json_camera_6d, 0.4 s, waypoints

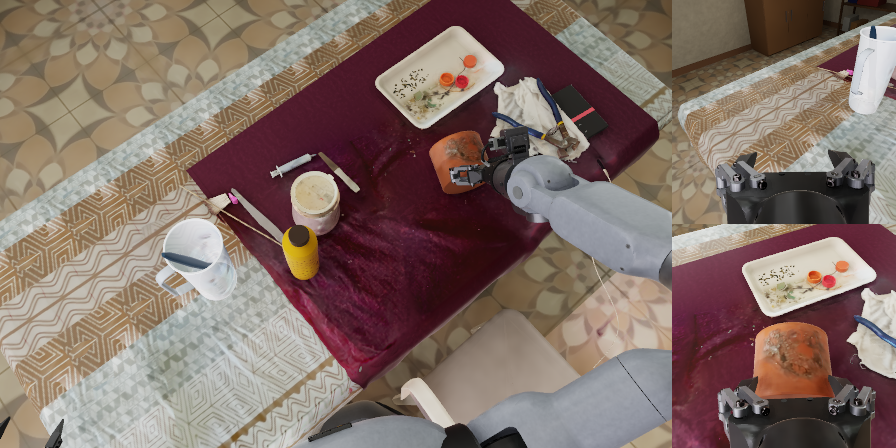R 287 -126 1182, -15 -22 97, 97 -24 9, 89. L -501 328 921, 4 -53 85, 100 4 -2, 90. Camera 1158, 0 -37 -93
{"right": {"position": [0.287, -0.126, 1.182], "rotation": [-0.213, -0.946, -0.245, 0.966, -0.242, 0.092], "gripper": 0.089}, "left": {"position": [-0.501, 0.328, 0.921], "rotation": [0.024, -0.847, -0.531, 0.999, 0.039, -0.017], "gripper": 0.090}}

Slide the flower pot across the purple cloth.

{"right": {"position": [0.287, -0.124, 1.188], "rotation": [-0.214, -0.946, -0.245, 0.966, -0.242, 0.092], "gripper": 0.090}, "left": {"position": [-0.501, 0.328, 0.921], "rotation": [0.024, -0.847, -0.531, 0.999, 0.039, -0.017], "gripper": 0.090}}
